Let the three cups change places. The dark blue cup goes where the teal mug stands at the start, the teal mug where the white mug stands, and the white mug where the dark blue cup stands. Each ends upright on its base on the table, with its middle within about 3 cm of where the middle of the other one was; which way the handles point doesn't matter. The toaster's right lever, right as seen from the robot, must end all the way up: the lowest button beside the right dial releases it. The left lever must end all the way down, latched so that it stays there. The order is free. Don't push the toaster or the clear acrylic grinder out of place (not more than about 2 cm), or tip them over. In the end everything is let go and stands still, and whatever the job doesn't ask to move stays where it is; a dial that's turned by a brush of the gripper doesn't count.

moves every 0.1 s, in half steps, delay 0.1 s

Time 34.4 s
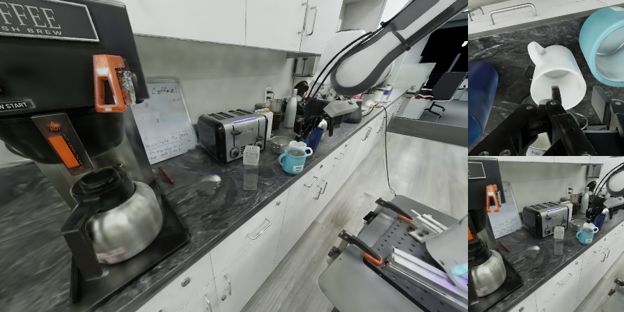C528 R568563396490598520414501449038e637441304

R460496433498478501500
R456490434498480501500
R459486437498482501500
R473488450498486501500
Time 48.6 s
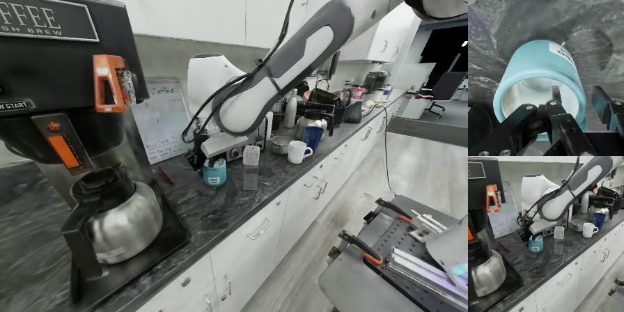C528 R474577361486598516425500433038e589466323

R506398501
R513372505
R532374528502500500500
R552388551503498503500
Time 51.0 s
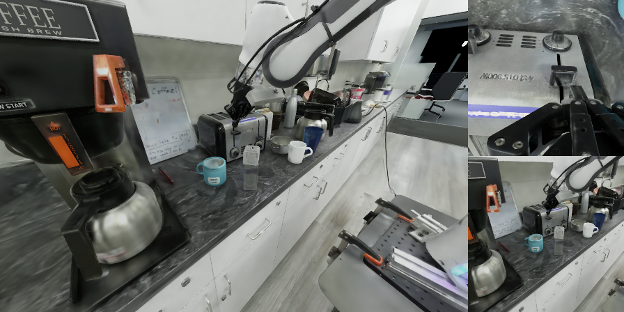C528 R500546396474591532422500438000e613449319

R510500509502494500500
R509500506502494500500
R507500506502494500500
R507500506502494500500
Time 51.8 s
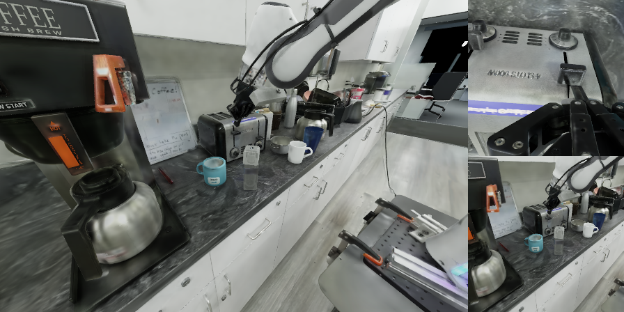C528 R502546397473591533423501436000e614449319

hold
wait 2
R498520500
R498540500
R498558501
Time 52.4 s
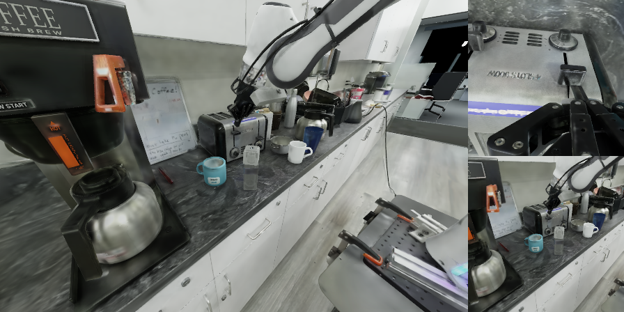C528 R502546397473591533423500436000e614449319

R495568503
R492570506
R490570508
R490570508
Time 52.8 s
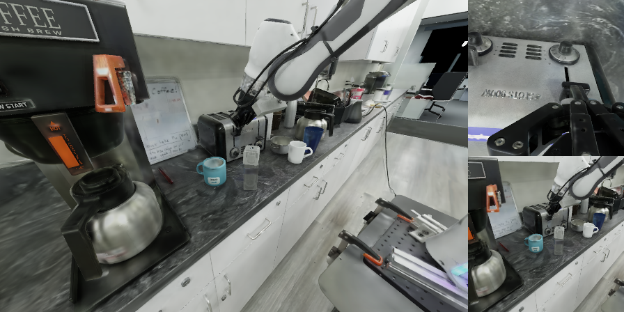C528 R503554396472591532424500435000e612450321

R490576508
R490562508
R490560508
R490556508
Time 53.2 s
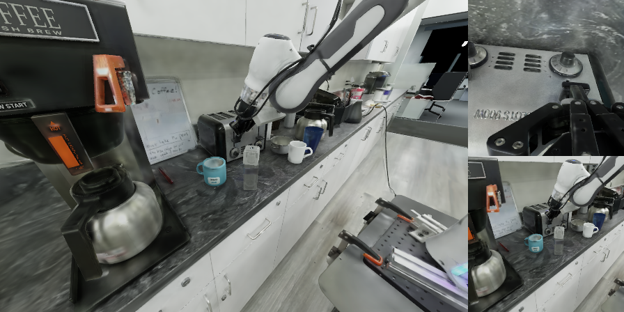C528 R503561396472591532424500435000e610451323

R490560508
R490558508
R490560508
R490560508
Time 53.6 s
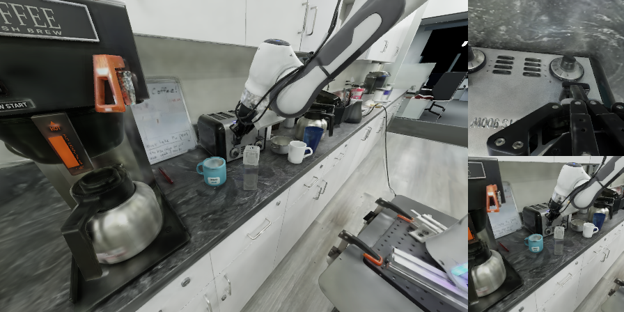C528 R503563396472590532424500435000e609452323

R490560508
R490560508
R490558506
R490554506
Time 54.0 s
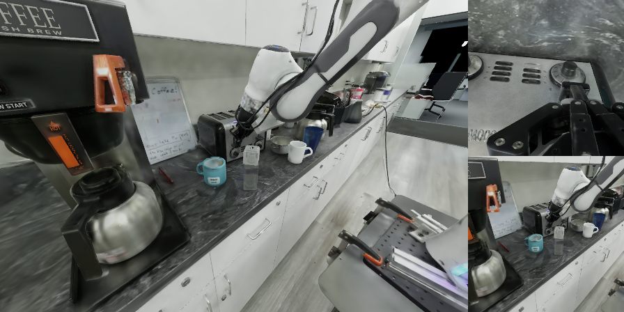C528 R503567396472590532424500435000e607453324

R490546506
R490538506
R490536506
R490536506
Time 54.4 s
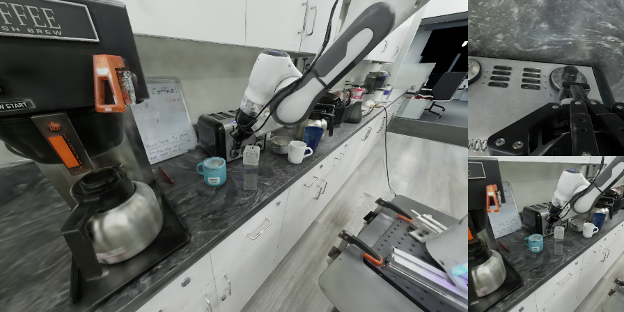C528 R503569396472590532424500435000e607453325

R490536506
R490536506
R490536506
R490536506
R501502504
R512470503
R541470508507508504500
R571476513513512507500
R594492512516516510500
R601510510518518512500
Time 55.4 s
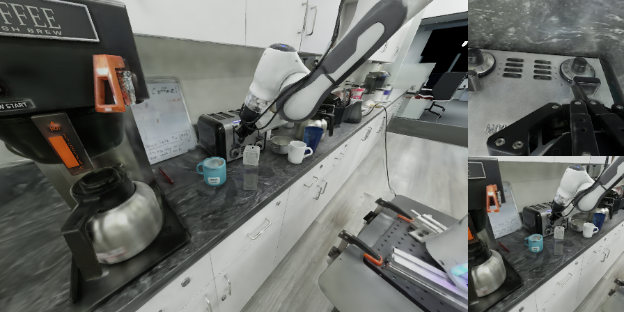C528 R508564399470588537423501437000e610451323

R595518506517518514500
R566518497512514511500
R554516496510512511500
R529538501506510510500
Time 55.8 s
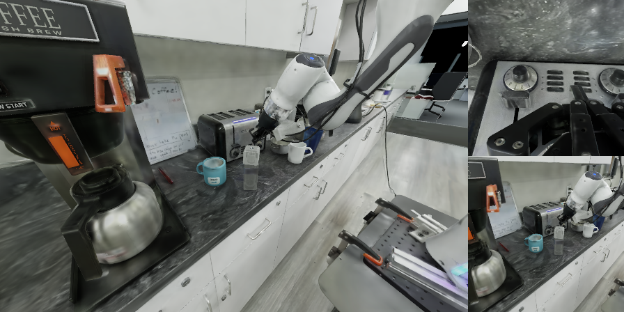C528 R522567402469583547419502442000e614449320

R515562508506508508500
R502558511503506505500
R483572521503504503500
R469576528
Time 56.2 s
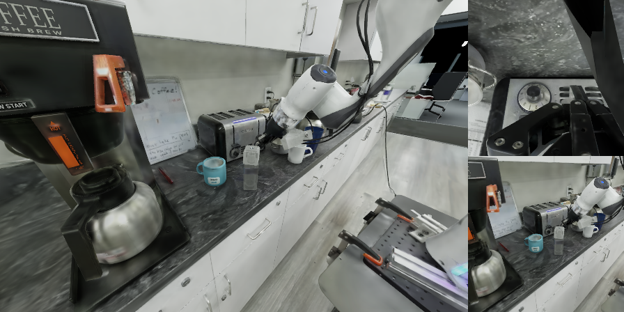C528 R527573400467581549417500444000e611450320

R464568529
R461558536
R456548539
R457534543
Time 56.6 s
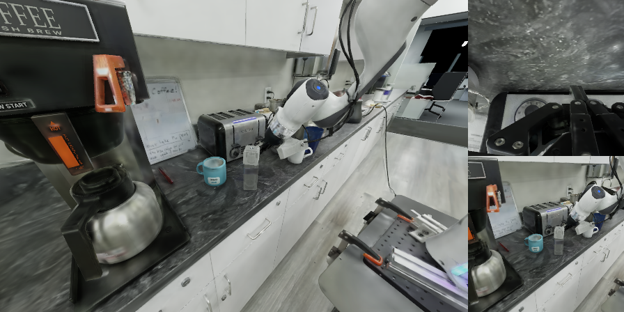C528 R526581402468580550416501445000e604455323

R459524544
R466516537
R470512532
R475512529
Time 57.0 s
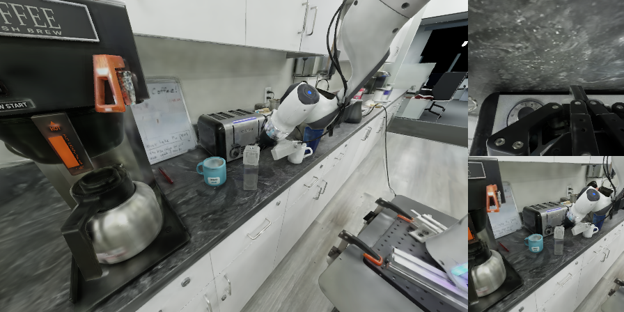C528 R522583406468580551416501446000e600458326

R479510528
R481510528
R481510526
R481510526
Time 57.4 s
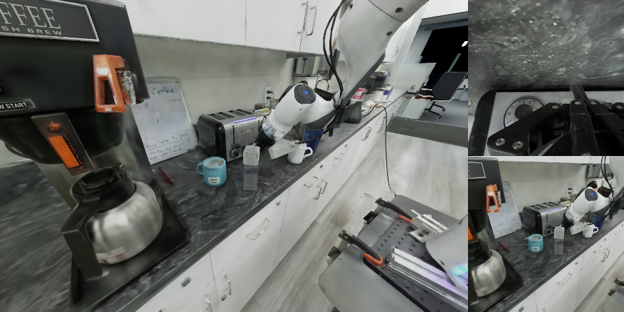C528 R521583407467580551416500446000e598459326

R480510524
R480510524
R482510523
R483512521
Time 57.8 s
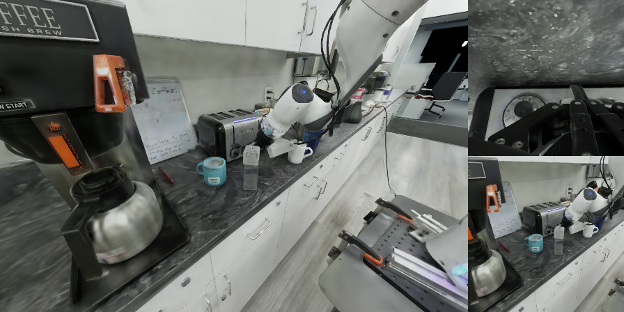C528 R520583409467580550416500446000e598460327

R483512519
R483510519
R486510517
R486510517
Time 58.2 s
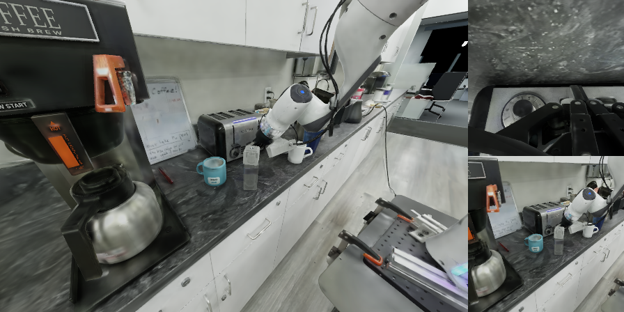C528 R519583410467580550416500446000e597461327

R488510516
R488510516
R489510514
R491508510
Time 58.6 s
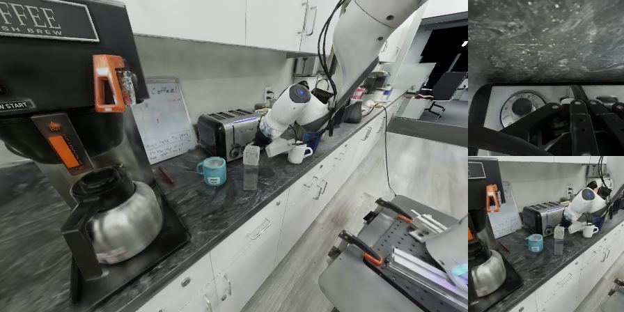C528 R518584411467580551416500445000e596461328

R495504505
R497500503
R497498503
R497496503
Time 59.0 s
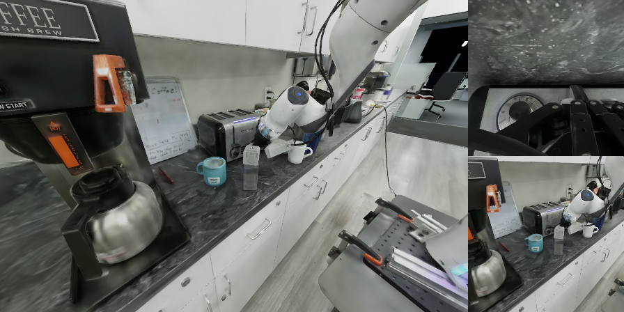C528 R518585411467580550417500445000e595462328

R510488484
R524480467498500500500
R529460457496502499500
R536446453493502496500
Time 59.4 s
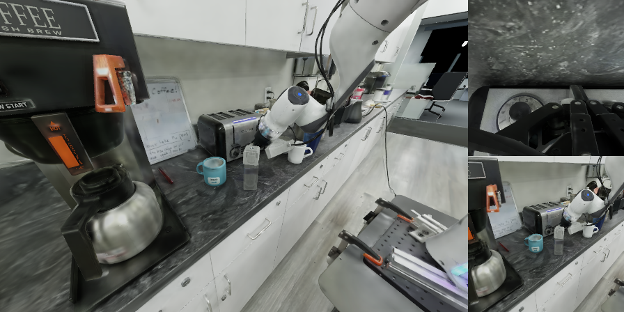C528 R518585411467580550417501444000e596462328

R546424443491502494500
R555436443492502492500
R575422436489502487500
R573440443491502487500
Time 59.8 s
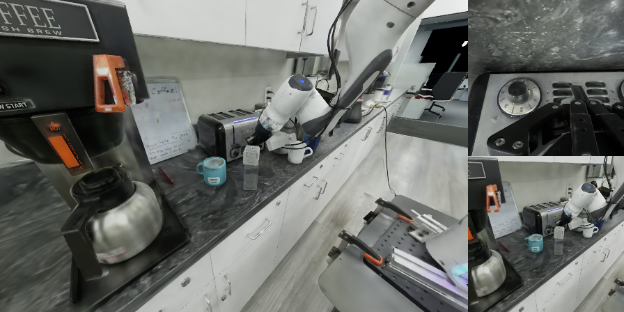C528 R518577408467582547417498445000e604456326

R583426437487500485500
R601436448488500483538
R617446458486500480538
R630456465488500481535
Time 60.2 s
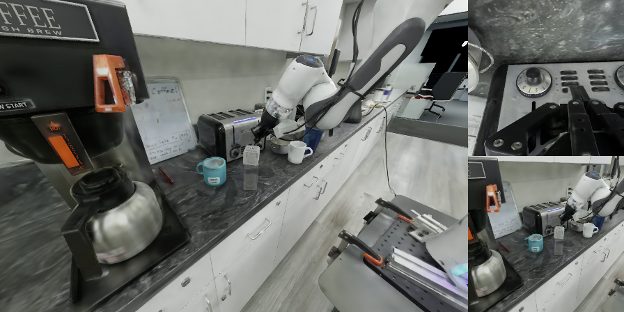C528 R525567406470585544416498446008e615449322

R632470472490500481525
R629478475490500483515
R626484479490500483506
R595490473491500487500
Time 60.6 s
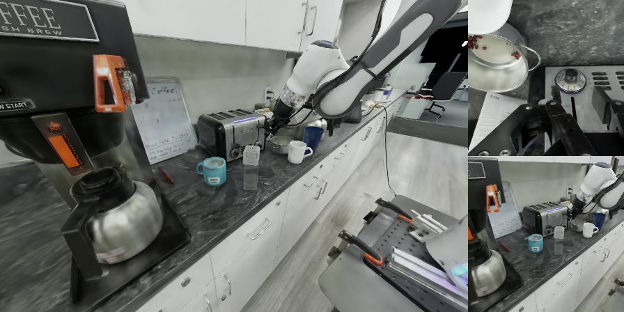C528 R540561409475588541415501447038e624445317

R592490477491500487500
R597490480491500487500
R608488489491500487500
R589492482492500490500
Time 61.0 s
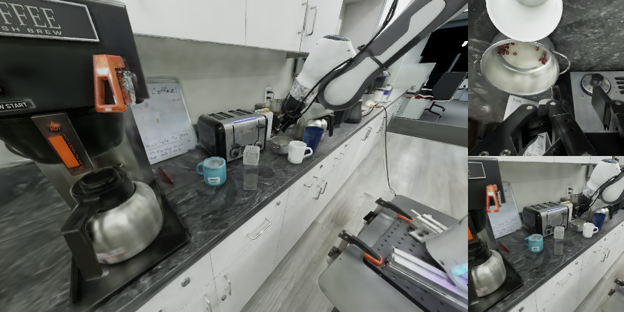C528 R551559412478589539415503447038e629443313

R589490482490498489500
R591492482490498489500
R600490487490498489500
R581492480490500491500
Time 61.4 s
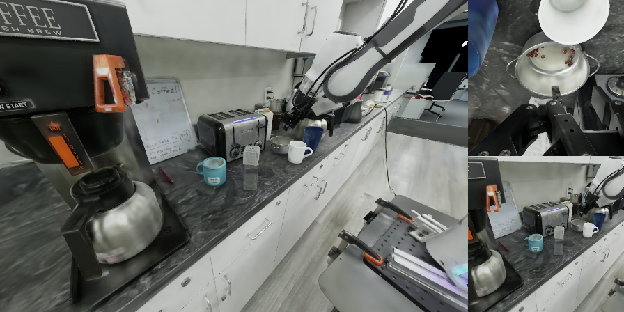C528 R562557417481590539415505448038e633442311

R581492480490500491500
R577492479490498491500
R577494479490498491500
R573494480489498493500
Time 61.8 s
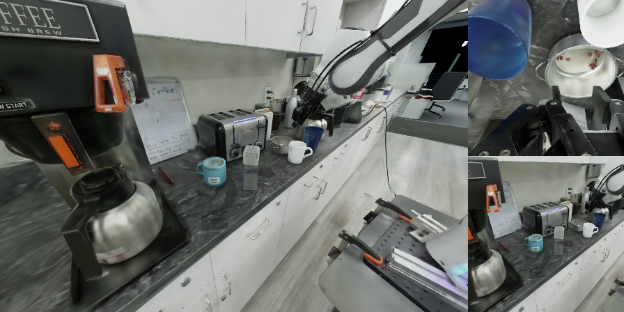C528 R573554421484591538415506448038e636442310

R554496472489498493500
R544498469491498496500
R536500468491498496500
R534500469491498496500
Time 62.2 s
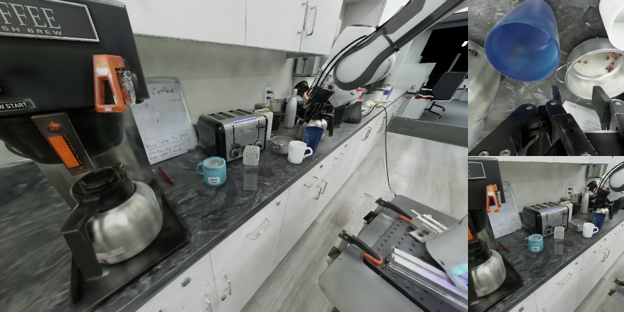C528 R580553423486592537415507449038e638441309

R533502467491498496500
R530502468491498496500
R528500468491498496500
R528500468491498496500
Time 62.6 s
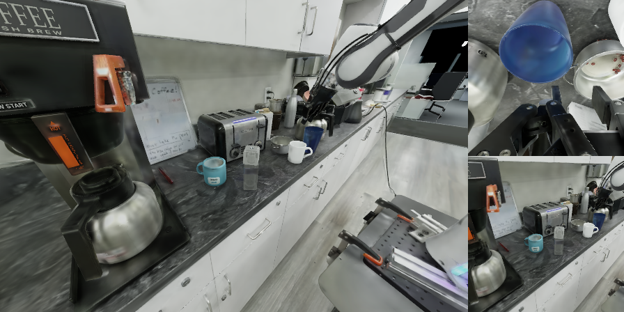C528 R584553424486592537415508449038e639441309

R524500467491498496500
R519500465491498496500
R513502464490498498500
R511502463490498498500
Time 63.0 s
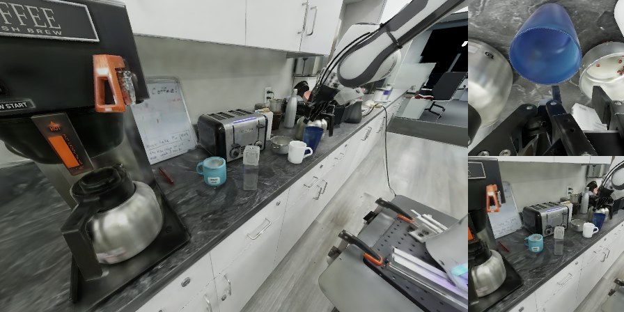C528 R586552425487592536415508449038e640441308

R508504465490498498500
R508504465490498498500
R505502468494498499500
R502500474
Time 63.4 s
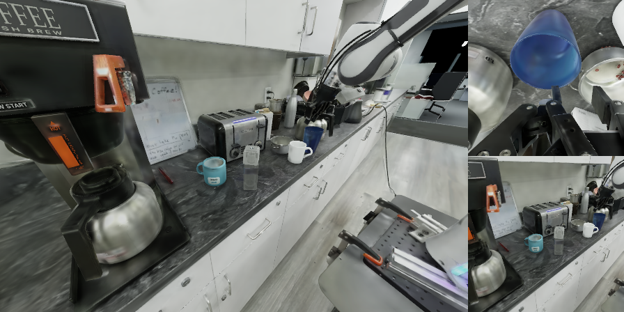C528 R587552423488593534415508448038e640441307

R501502480
R499504487
R497504493
hold
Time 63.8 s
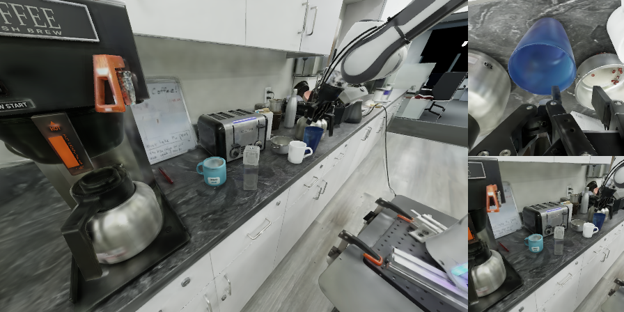C528 R588552420488594533415507448038e642441306

hold
R499500504
R499500506
R499500506
R499500506
R499500506
R499500506
R499500506
R499500506
R499500504
R499500504
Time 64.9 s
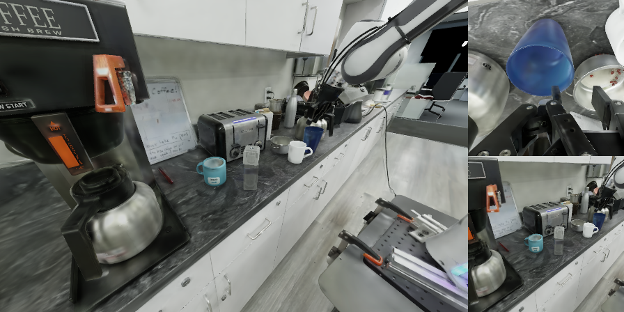C528 R587552420487594533415507447038e642441305

R501502504
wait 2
R501530504
R499556506
R501574504
R502584500
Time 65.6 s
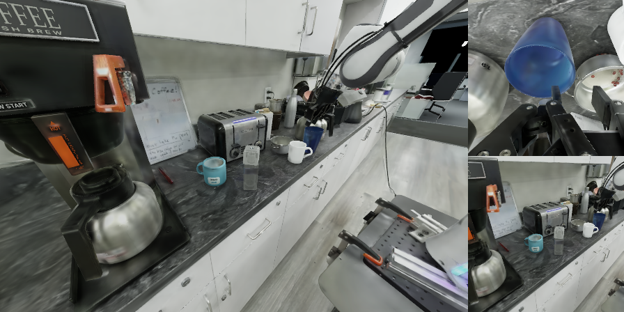C528 R587556421488593533415507447038e640441308

R502578499
R502568499
R503546497498500500489
R501526496498498500489
